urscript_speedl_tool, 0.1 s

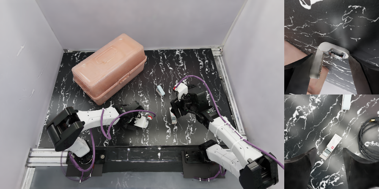R 177 828 402, -49 65 58, 76 1 65, 60. L -101 920 393, 9 91 41, -24 42 -88, 74. Camera 953, 0 87 50, 100 0 0

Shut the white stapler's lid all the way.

speedl(in_tool([0.000, 0.000, 0.000, 0.00, -0.03, 0.01]), a=5) # right
rq_move(87) # right
speedl(in_tool([0.001, 0.012, 0.002, 0.00, 0.00, 0.00]), a=5) # left
rq_move(75) # left
